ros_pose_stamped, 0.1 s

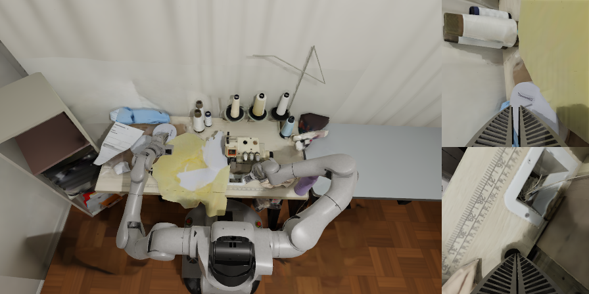R 457 -166 18, 34 0 -94, 82 50 29, 0. L 657 364 107, 83 -12 -54, -54 9 -84, 8. Camera -161 46 1324, 52 0 -85, 3 -100 2
right_pose: {position: {x: 0.4572, y: -0.1664, z: 0.0184}, orientation: {x: 0.493, y: 0.853, z: 0.086, w: 0.147}}
right_gripper: {position: 0.0000}
left_pose: {position: {x: 0.6570, y: 0.3642, z: 0.1070}, orientation: {x: -0.572, y: 0.667, z: -0.358, w: 0.315}}
left_gripper: {position: 0.0081}

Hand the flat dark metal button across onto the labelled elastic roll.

right_pose: {position: {x: 0.4571, y: -0.1692, z: 0.0172}, orientation: {x: 0.495, y: 0.852, z: 0.084, w: 0.148}}
left_pose: {position: {x: 0.6510, y: 0.3641, z: 0.1161}, orientation: {x: -0.574, y: 0.666, z: -0.359, w: 0.313}}
left_gripper: {position: 0.0089}
